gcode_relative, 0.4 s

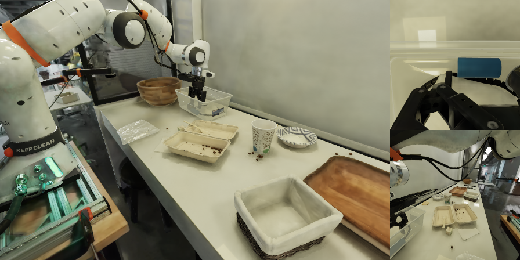R 721 122 49, -18 2 -98, 13 99 0, 76. Camera 34 -681 430, 57 68 -45, 75 -66 -5

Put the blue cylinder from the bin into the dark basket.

G91 G1 X-3.5 Y0.4 Z-12.0 A0.0 B0.0 C0.0 S75.6
